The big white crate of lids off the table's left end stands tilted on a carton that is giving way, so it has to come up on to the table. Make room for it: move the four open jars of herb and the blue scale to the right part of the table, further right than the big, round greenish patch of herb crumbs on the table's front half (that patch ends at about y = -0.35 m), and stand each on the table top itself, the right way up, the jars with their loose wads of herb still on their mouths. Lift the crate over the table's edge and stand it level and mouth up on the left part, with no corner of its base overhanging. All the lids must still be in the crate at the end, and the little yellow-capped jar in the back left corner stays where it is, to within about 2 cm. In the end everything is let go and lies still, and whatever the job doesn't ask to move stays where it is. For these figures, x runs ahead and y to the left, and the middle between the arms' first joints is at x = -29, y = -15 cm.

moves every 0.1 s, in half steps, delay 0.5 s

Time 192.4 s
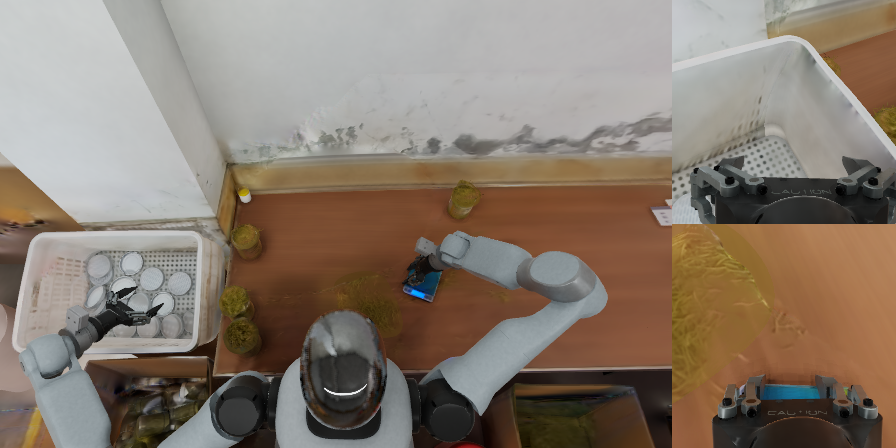C559 R557815387465593513541503591054e616682321 L360767354538556573587506451101e383749228

R517500493
R515500493e514508485
R515502493e514508485
R513502494
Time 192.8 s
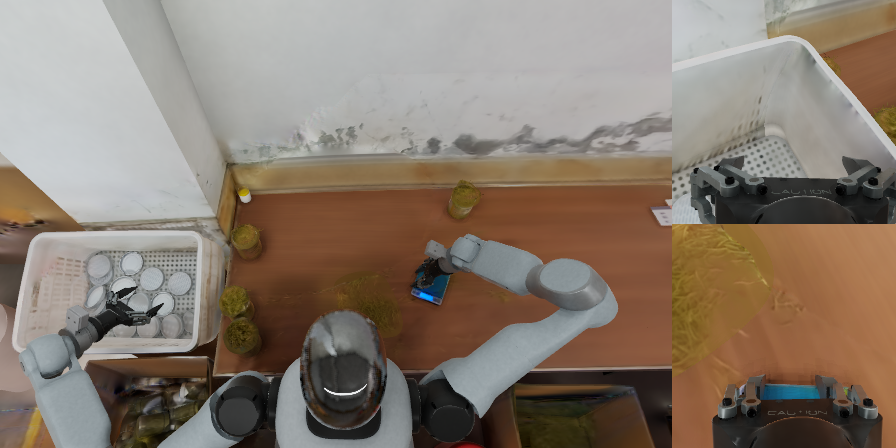C559 R563815384465593513541503591054e620682316 L360767354538556573587506451101e383749228

R513500496
R513500496
R510502496
R506502497
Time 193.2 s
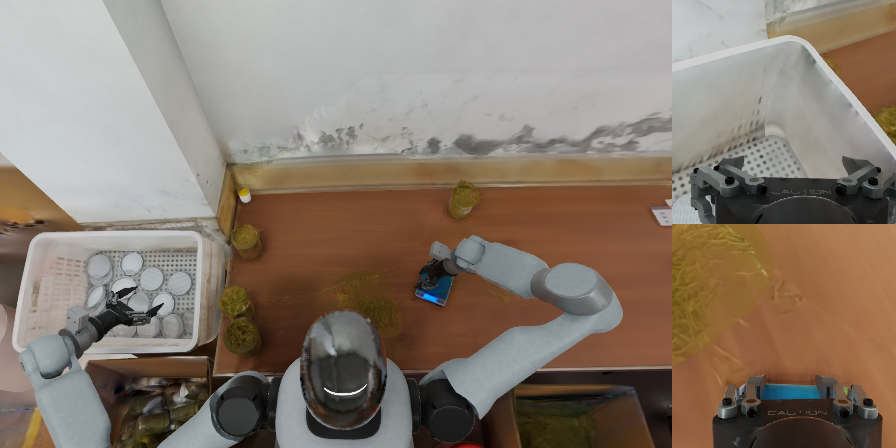C559 R566815383465593513541503591054e621683314 L360767354538556573587506451101e383749228

R504502497
hold
hold
hold
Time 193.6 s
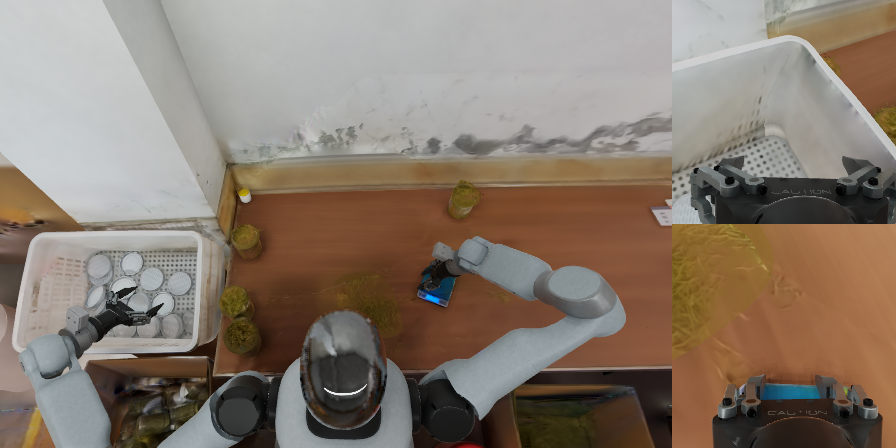C559 R567815383465593512541503591054e622683313 L360767354538556573587506451101e383749228

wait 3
R477476510503500504500
R454450518506500509500
R435444523506500513500
R432456520506500513500
R440466517506500511500
R436474515506500511540
R429480514506500511540e502516512
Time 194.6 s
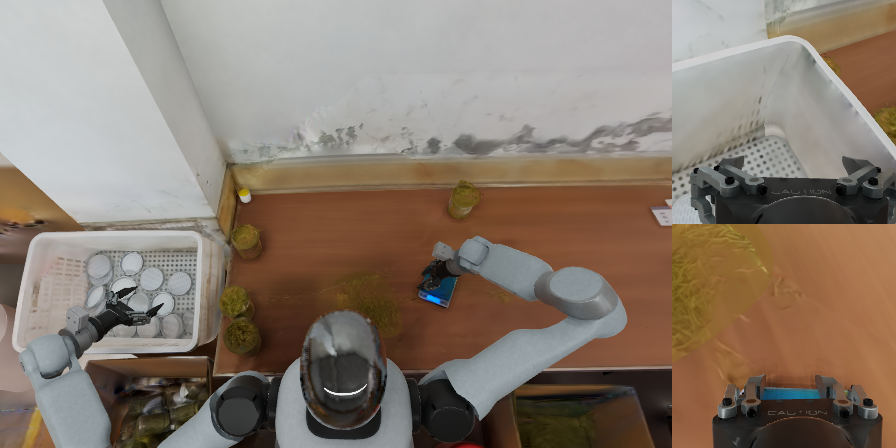C559 R564810384463592514541503591054e623682312 L360767354538556573587506451101e383749228

R431484510504498511536e500518514
R431490510504500513518
R427494511506500513507
R428496506504498511500
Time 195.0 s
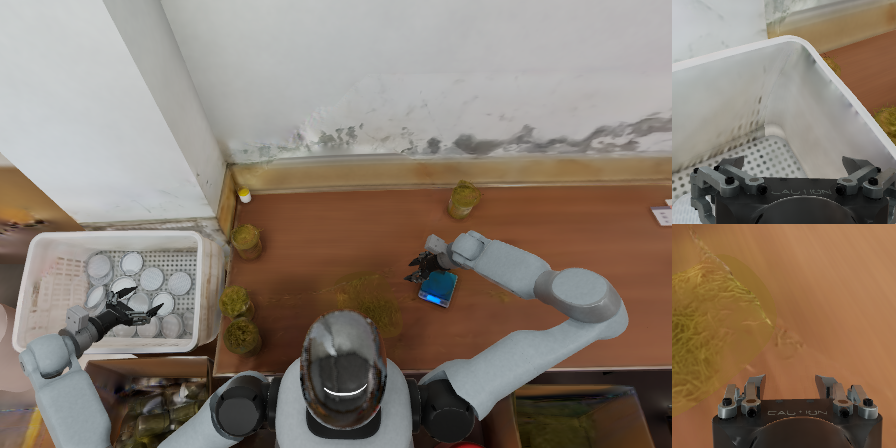C559 R552803388456588518542503591064e623682312 L360767354538556573587506451101e383749228

R428494506504498510500
R425494511506500511500
R426494507506500511500e491520528
R430496506504500511500
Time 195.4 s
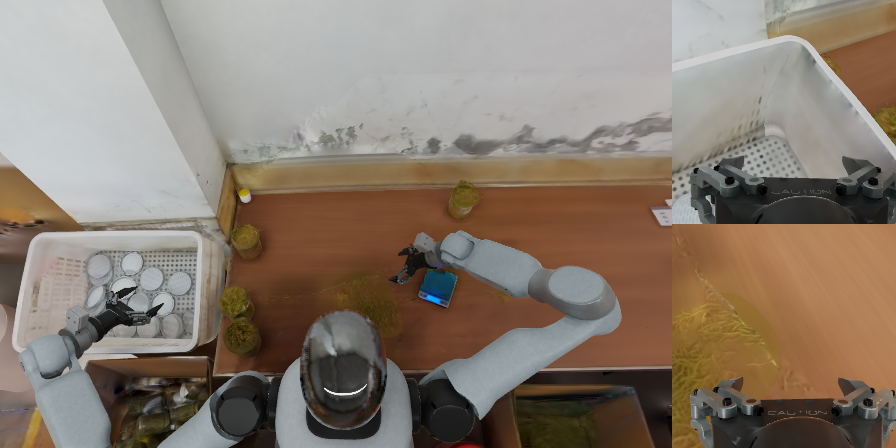C559 R539801390448583521542503591100e622685315 L360767354538556573587506451101e383749228

R424494507504498513500
R428496508504498511500
R430496508504500510500
R427494511506500511500
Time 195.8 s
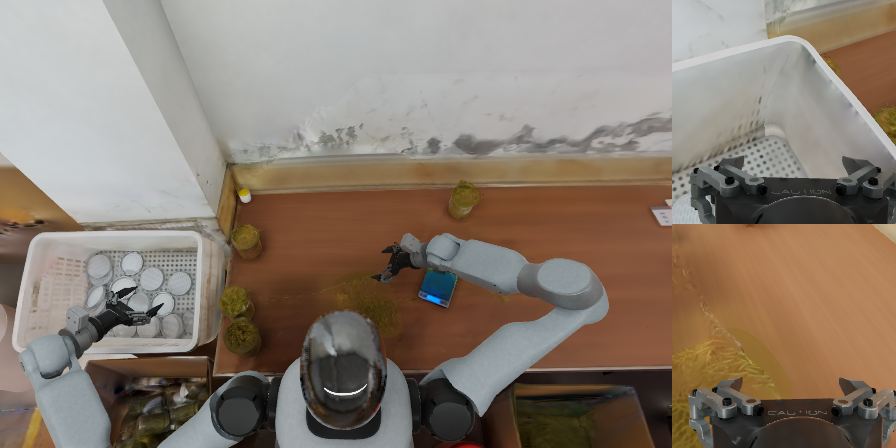C559 R527800392443579524542503591100e620687321 L360767354538556573587506451101e383749228

R428494508506500511500e483526531
R430496506504500511500e481530532
R424494509504500513500
R431496510504500511500
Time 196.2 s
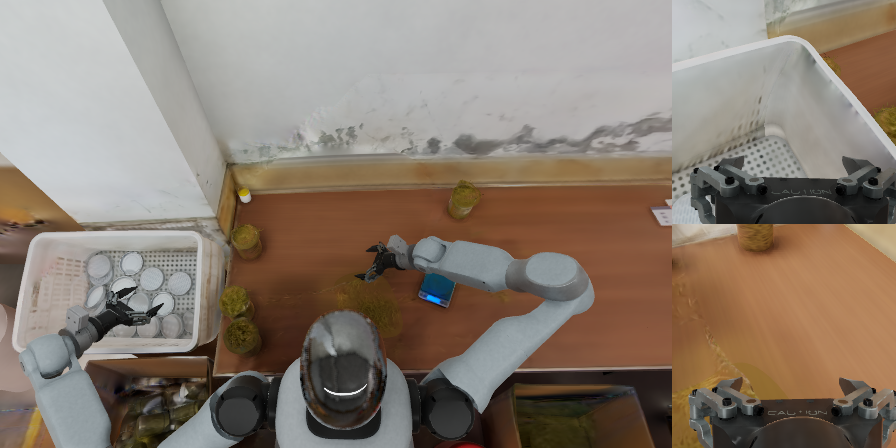C559 R512799394437573527542503591100e616691327 L360767354538556573587506451101e383749228

R431496510506500511500
R427494511506500511500
R430494506504500511500
R429494510504500511500
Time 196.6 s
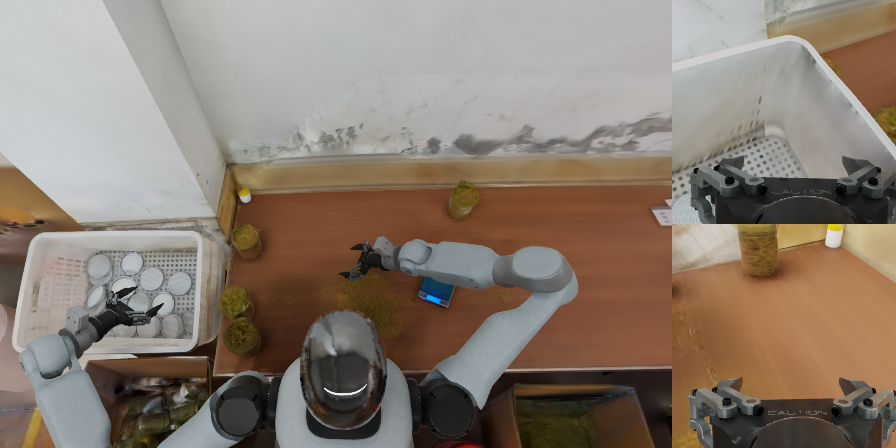C559 R497798396431566529542503591100e612696334 L360767354538556573587506451101e383749228

R427494511504500511500
R431494510504500511500e471538529
R431494510506500511500e470540527
R427494511506502513500
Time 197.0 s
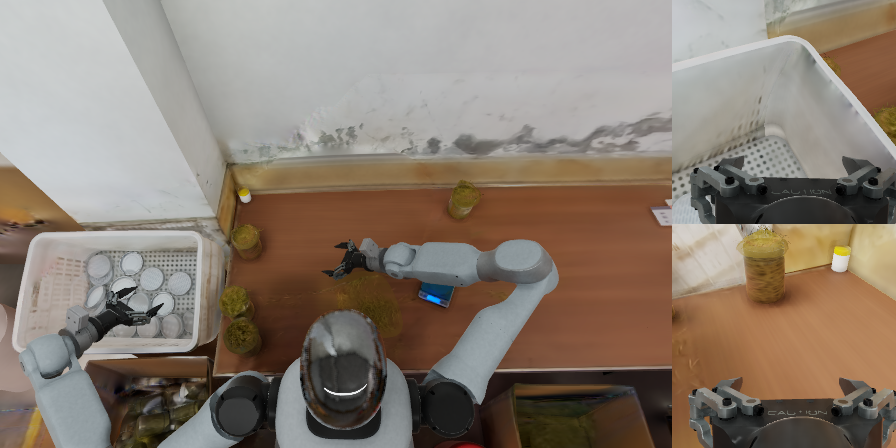C559 R484797397426559532542503591100e606700341 L360767354538556573587506451101e383749228

R428494508504500513500
R430496508504500511500
R431494512506502511500
R435492509504500511500
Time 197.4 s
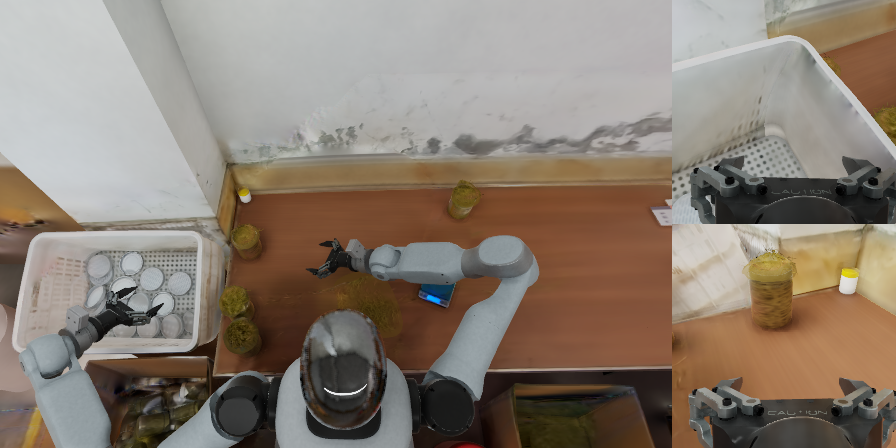C559 R471797400422553534542503591100e599706347 L360767354538556573587506451101e383749228

R461496507501500508500
R467494508503500506500
R465494506503500506500
R462494505503500506500
